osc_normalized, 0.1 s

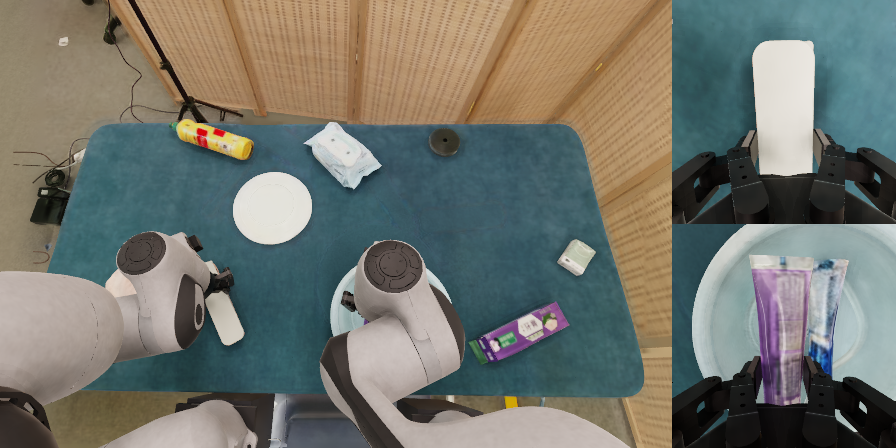R 249 -76 126, -4 -2 -100, -22 -98 3, 36. L 287 285 48, 0 1 -100, 53 -85 -1, 48. Camera 148 -10 871, 37 3 -93, 4 -100 -1

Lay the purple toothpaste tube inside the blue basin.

[0.000, 0.000, 0.000, 0.000, 0.000, 0.000, 1.00, 0.001, -0.001, -0.025, 0.000, 0.000, 0.000, 0.12]
